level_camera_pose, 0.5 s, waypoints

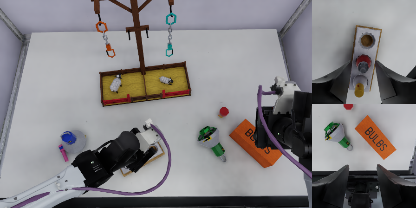R 286 649 168, 0 87 49, 100 0 1, 53. L -64 809 153, 52 75 42, 63 0 -78, 46. Camera 899, -2 93 37, 100 2 0
R572662292500587549600500501053 L484702288552575542563500422046

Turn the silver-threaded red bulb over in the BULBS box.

R572662292500587549600500501054 L483705288551576541563500422046
